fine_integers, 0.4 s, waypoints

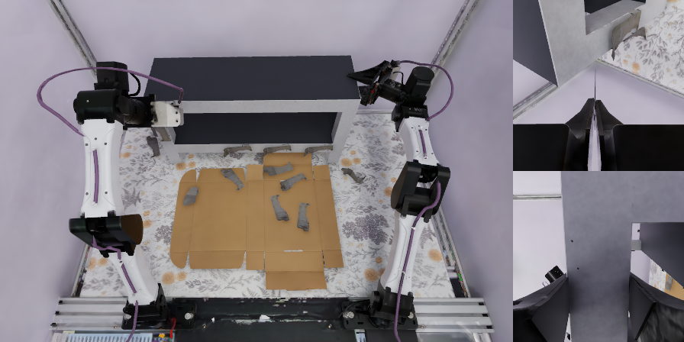R 614 -262 305, 59 81 1, 0 1 -100, 50. L 464 335 340, 60 -14 -79, -79 1 -61, 2. Camera -113 9 977, 52 2 -85, 0 -100 -2
61401,-26159,30497,-15064,4884,-4922,4999,46381,33481,33988,-18294,19447,-7660,181

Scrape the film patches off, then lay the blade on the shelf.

61315,-26148,30105,-15143,4823,-4780,828,46763,33330,33202,-18400,19590,-7632,0
